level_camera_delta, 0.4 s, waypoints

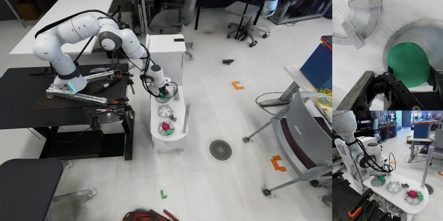R -31 1075 966, 14 98 12, -67 0 74, 50. Camera 1137, -1 80 60, 100 1 0

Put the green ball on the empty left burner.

R509483407501548501460
